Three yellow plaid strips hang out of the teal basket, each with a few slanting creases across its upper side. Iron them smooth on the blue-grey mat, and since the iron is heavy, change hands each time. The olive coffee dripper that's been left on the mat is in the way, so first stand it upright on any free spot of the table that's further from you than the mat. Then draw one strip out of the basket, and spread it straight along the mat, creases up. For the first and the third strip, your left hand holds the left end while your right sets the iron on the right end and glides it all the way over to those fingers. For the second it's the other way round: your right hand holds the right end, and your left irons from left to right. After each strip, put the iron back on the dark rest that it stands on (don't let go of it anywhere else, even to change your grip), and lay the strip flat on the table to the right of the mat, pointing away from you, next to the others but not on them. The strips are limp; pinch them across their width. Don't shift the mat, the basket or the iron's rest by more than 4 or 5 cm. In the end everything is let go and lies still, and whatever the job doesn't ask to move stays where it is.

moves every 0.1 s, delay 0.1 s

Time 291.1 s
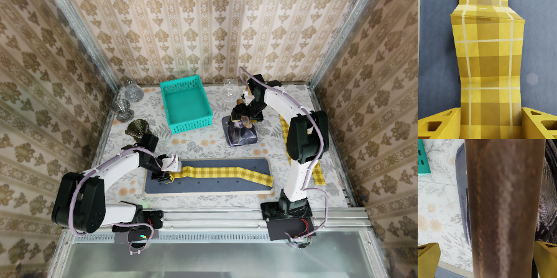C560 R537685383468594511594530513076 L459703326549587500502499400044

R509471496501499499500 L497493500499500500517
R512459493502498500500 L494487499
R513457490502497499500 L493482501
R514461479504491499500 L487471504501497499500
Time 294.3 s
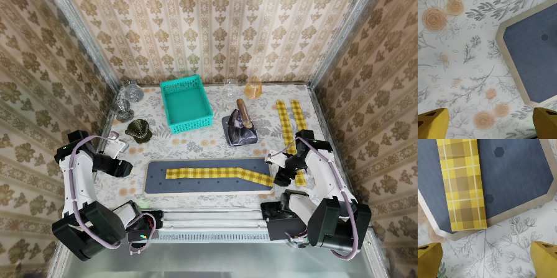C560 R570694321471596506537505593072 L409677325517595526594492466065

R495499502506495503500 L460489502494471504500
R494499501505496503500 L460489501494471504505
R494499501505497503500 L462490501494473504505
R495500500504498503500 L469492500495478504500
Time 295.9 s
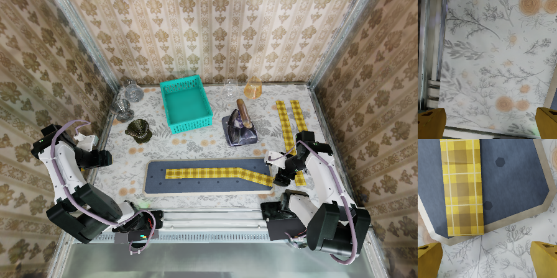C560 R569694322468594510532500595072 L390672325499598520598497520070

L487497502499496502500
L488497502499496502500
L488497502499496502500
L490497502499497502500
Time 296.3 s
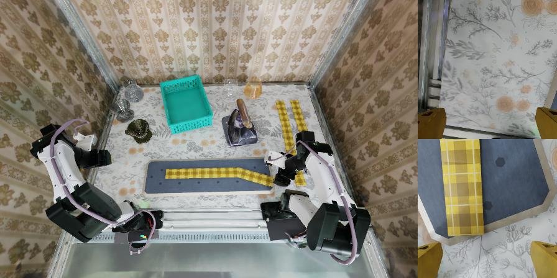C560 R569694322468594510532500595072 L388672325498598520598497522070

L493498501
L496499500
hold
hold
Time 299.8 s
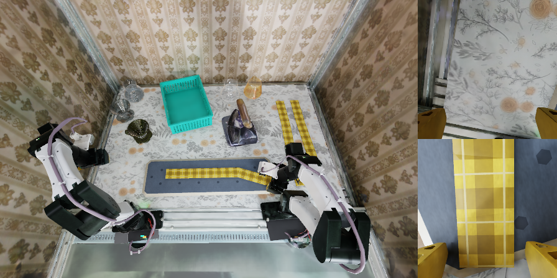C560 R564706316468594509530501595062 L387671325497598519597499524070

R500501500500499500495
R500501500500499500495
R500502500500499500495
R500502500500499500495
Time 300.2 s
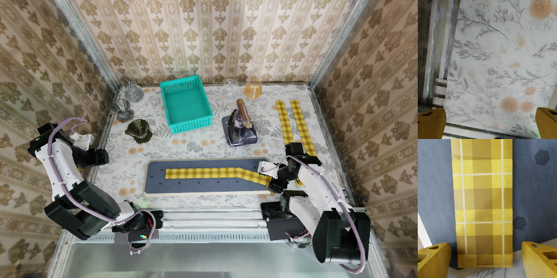C560 R564706317468594510530500595056 L387671325497598519597499524070

R500502499500499500495
R500502499499499500495
R500502499499499500495
R500502499499499500495
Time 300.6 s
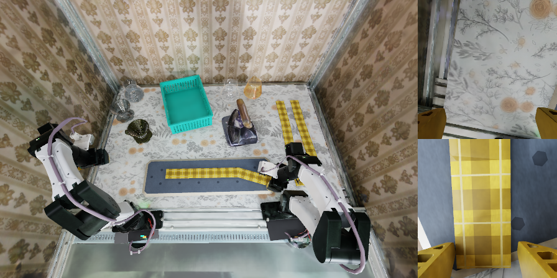C560 R564706317468594510531500595049 L387671325497598519597499524070

R500501499500499500495
R500501499500499500495
R500501499500499500495
R501501498499499500495
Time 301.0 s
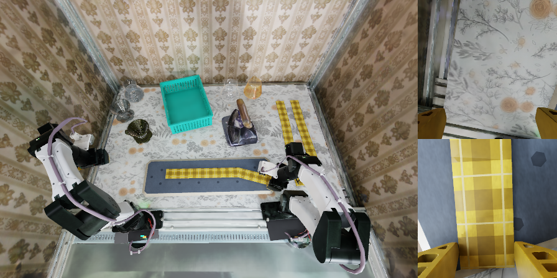C560 R564706317468594511531500595044 L387671325497598519597499524070

R501501498499499500495
R500501498499499500495
R500501498499499500508
hold
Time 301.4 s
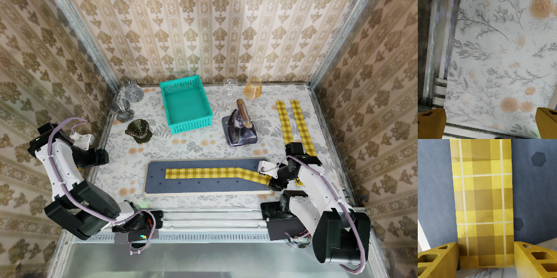C560 R564706317468594511530500595044 L387671325497598519597499524070

R500501499
R500502499
R500500500
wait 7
R498491504500500501500
R496482508
R489461513502501506500
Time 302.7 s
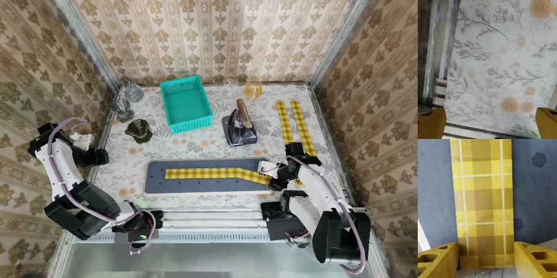C560 R564706317468594510530499596044 L387671325497598519597499524070

R482441517503502511500
R475429515504503516500
R468427508501503520500
R464426502500504523500
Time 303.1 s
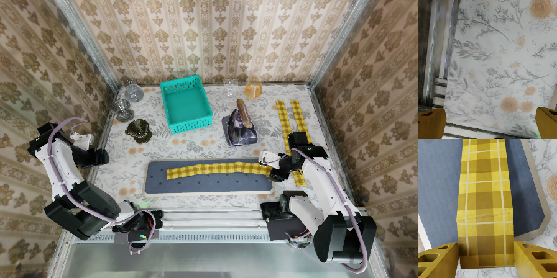C560 R561689325461590518529494595044 L387671325497598519597499524070

R461424499501504526500
R462421498502506528500
R463419498503506529500
R468416500505507529500
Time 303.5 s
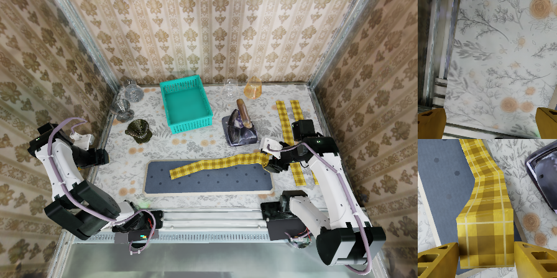C560 R552668328445580525534494594044 L387671325497598519597499524070

R471415502505507529500
R477413504507509528500
R482412506508510528500
R488411508509511528500
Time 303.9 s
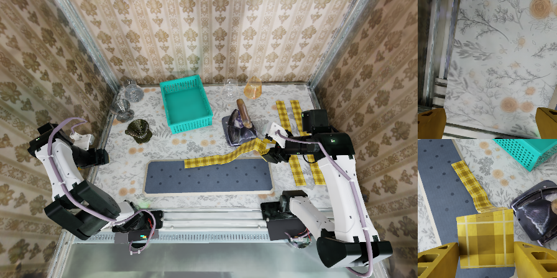C560 R546646330432564536543495590044 L387671325497598519597499524070

R494409512511512527500
R498407515513513526500
R500407517515513526500
R504410519516514524500
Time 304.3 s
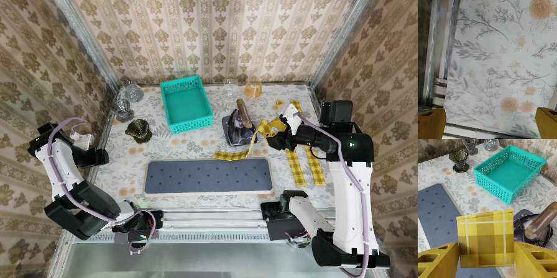C560 R547623336428544554559497581044 L387671325497598519597499524070

R507413521516515523500
R512417523517516520500
R516421526517517518500
R521433531516519514500
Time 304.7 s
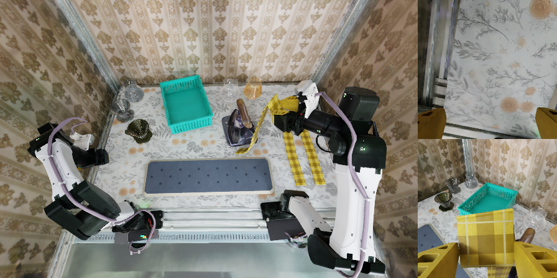C560 R550604343433525570572500569044 L387671325497598519597499524070

R524442535515521511500
R522453529513519508500
R525456530513520506500
R527457531514520505500
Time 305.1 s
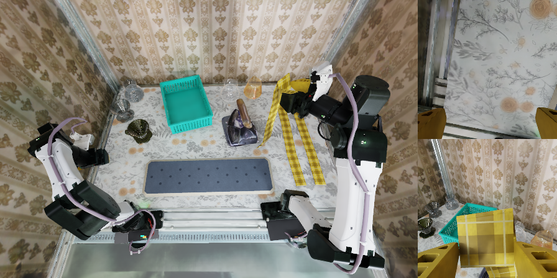C560 R556598353445517582583503555044 L387671325497598519597499524070

R526458529514519504500
R526461531514519503500
R526461533514519503500
R525461532514519502500
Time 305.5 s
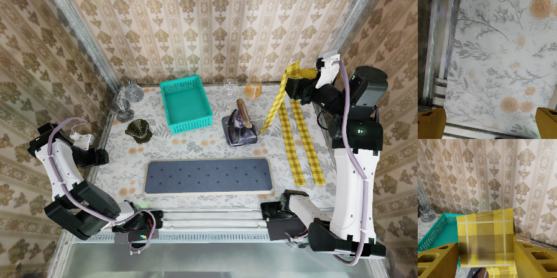C560 R564596365460515590592503540044 L387671325497598519597499524070

R524460534515518502500
R523461536515517502500
R522457536516516502500
R519456537516514502500
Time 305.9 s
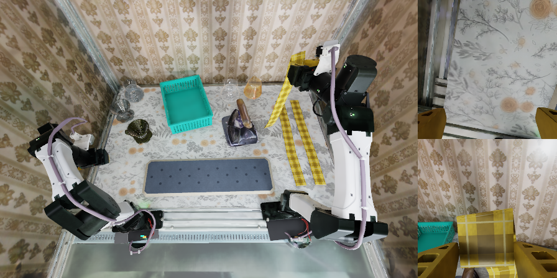C560 R570598378475516596597502525044 L387671325497598519597499524070

R517457539516513502500
R515457539516512502500
R511458527515509502500
R509457527515508502500
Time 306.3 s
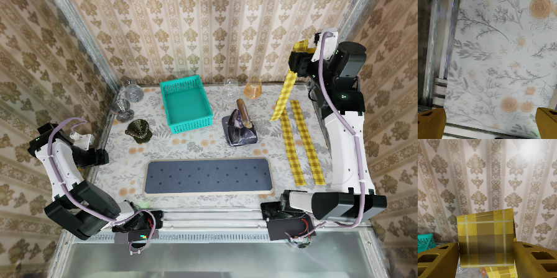C560 R575598392485515598599501515044 L387671325497598519597499524070

R508457529515507502500
R507457537515506502500
R506462530514505502500
R504464530513504502500
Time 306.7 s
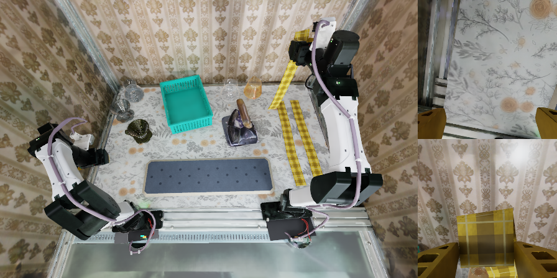C560 R577597404490513599600500510044 L387671325497598519597499524070

R503462532514504502500
R502459538515504502500
R502463530514503502500
R502469530512503502500
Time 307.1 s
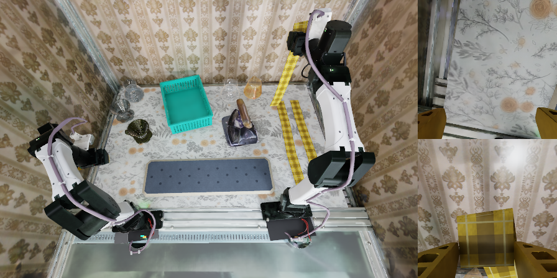C560 R578597416493511599600499507044 L387671325497598519597499524070

R502471532512503502500
R501471535512503502500
R501483536511503502500
R501492534509503502500
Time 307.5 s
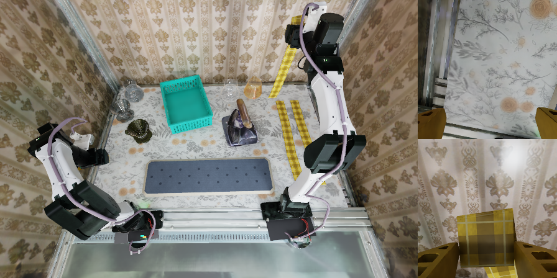C560 R579599427495511599600499505044 L387671325497598519597499524070

R501488524510502502500
R501491515509502502500
R500494507508502502500
R500501496506502502500
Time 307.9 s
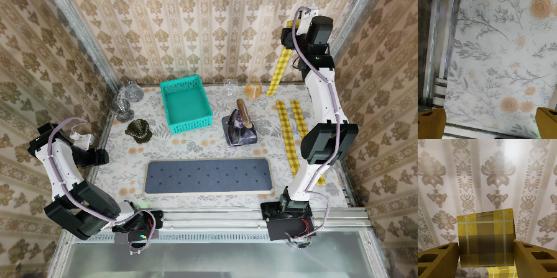C560 R580606433496514599600499504044 L387671325497598519597499524070

R500513486502502502500
R499503480503501502500
R499483470506501501500
R499470464509501501500
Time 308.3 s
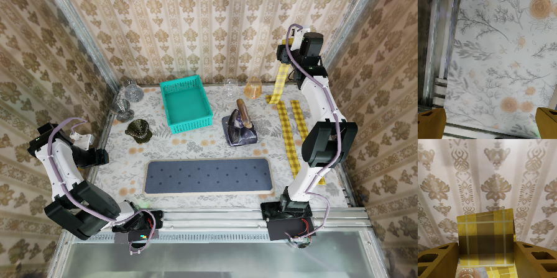C560 R580625430497528596600500503044 L387671325497598519597499524070

R499473459508501501500
R500478458506501501500
R501483460504501501500
R501488459502501501500
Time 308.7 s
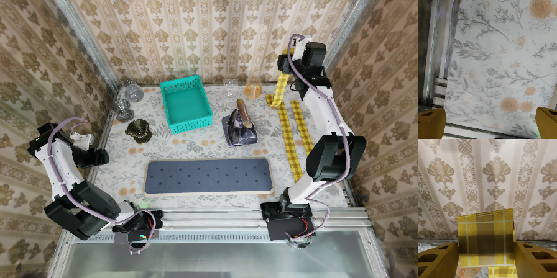C560 R580627417497531595600500503044 L387671325497598519597499524070

R500487468502501501500
R500490467500501500500
R501493465499501500500
R502499459497501500500
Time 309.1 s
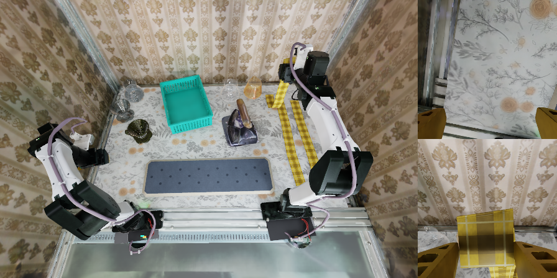C560 R579630406497537593600500503044 L387671325497598519597499524070

R502495467499501500500
R502496467498501500500
R503501466497501500500
R504506460495501500500
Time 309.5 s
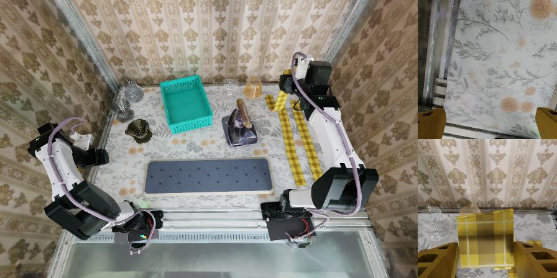C560 R579634395497544590600500503044 L387671325497598519597499524070

R504501468497501500500
R503502470496500500500
R502506469495500500500
R502513463493500500500
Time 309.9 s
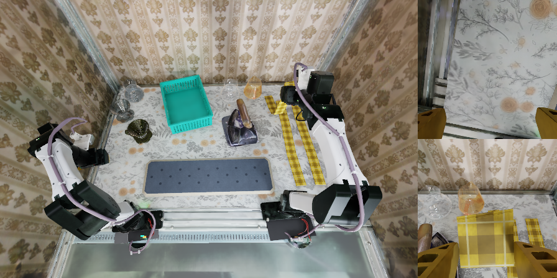C560 R580640384498552585600500502044 L387671325497598519597499524070

R501507470495500500500
R501508471495500501500
R501511472494501501500
R501518467491501501500
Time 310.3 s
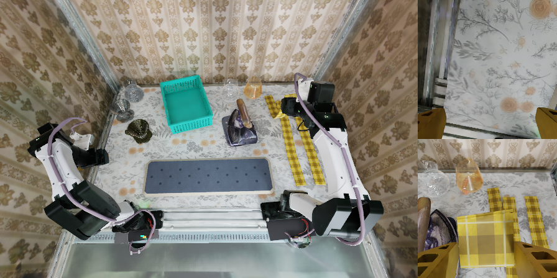C560 R580647374499561579600500502044 L387671325497598519597499524070

R500511474494500501500
R501513474493500500500
R501516473492500500500
R501522469490500500500
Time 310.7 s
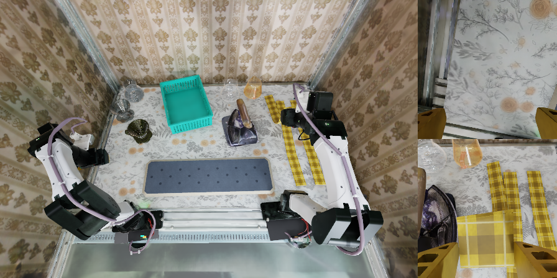C560 R580654365498570571600500503044 L387671325497598519597499524070

R501516475493501500500
R501517475493501500500
R501519474492501500500
R501523471490501500500
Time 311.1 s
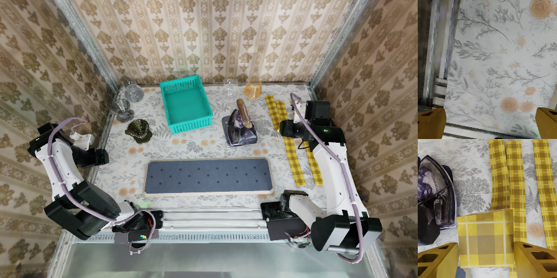C560 R579663356498578562600500503044 L387671325497598519597499524070

R501517477492501500500
R502518477491501500500
R503521475491501500500
R503526471489501499500
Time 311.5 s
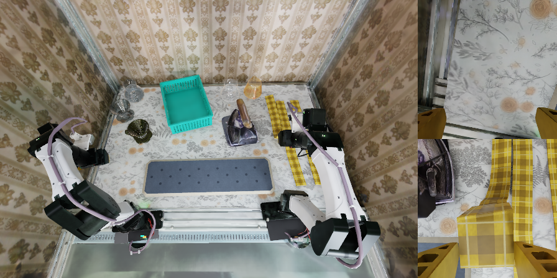C560 R579671348497586552600501503044 L387671325497598519597499524070

R502519476491501499500
R502519477491501499500
R502521475491501499500
R503527470488502499500
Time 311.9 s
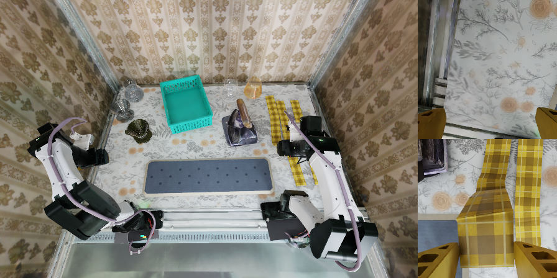C560 R579680339497591540600501504044 L387671325497598519597499524070

R503520476491502499500
R504520476491502498500
R504521474491502498500
R504526469489502498500
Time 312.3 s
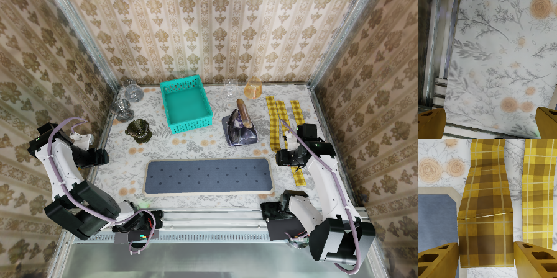C560 R579689331497596529600501504044 L387671325497598519597499524070

R503520475491502498500
R503519476491501498500
R503518477492501498500
R503518476492501499500
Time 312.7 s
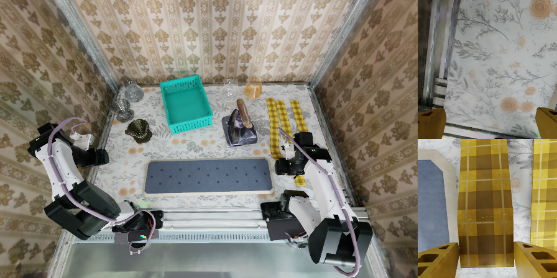C560 R579697323498598518600501504044 L387671325497598519597499524070

R503515479493501499500
R503511483495502499500
R502507487496501499500
R503506489497501499500
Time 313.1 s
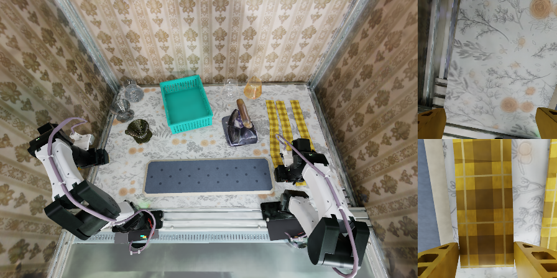C560 R579703317498599512600502504044 L387671325497598519597499524070

R503504490498502499500
R503504489498502499500
R502503490498501498500
R502503490497501498500
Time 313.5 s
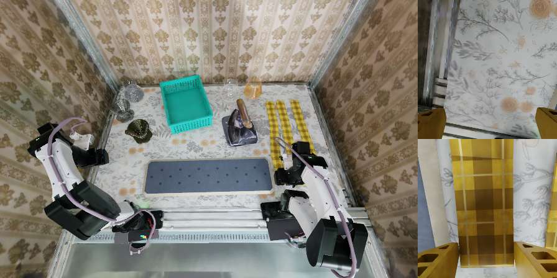C560 R579704315498599511600501503044 L387671325497598519597499524070

R502504489497501499500
R502503491497502499500
R502501493
R502499495
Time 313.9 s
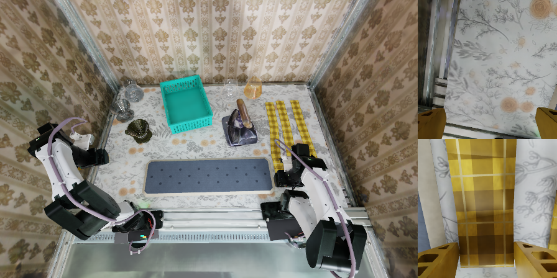C560 R579706314499600509600501504044 L387671325497598519597499524070

R502499495
R502499495
R502499495
R502499495
R501499495
R501499497
hold
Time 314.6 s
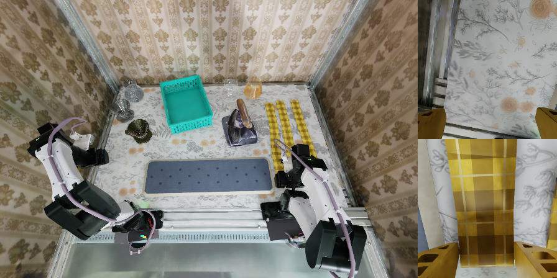C560 R580706312500600507600500503044 L387671325497598519597499524070

hold
hold
hold
R500499501501500500517
R500499501501500500517
